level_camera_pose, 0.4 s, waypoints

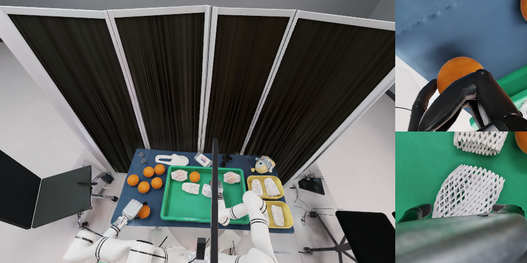R 125 1196 497, -34 94 3, -6 -5 100, 86, tips -16 76 137, -22 149 140, -26 81 85, -45 81 83, -54 83 61. L -328 1167 351, 43 90 6, 45 -27 85, 74, tips 15 80 132, 28 142 140, 27 81 82, 47 80 82, 56 81 61. Camera 1229, 2 75 67, 100 -2 0
R531799374466594503494495600086t500500500i500500500m500500500r500500500l500500500 L418792338543590506545473585074t500500500i500500500m500500500r500500500l500500500

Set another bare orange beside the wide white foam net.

R538782375466594503501497600092i500499500 L429773346542590505548472583050
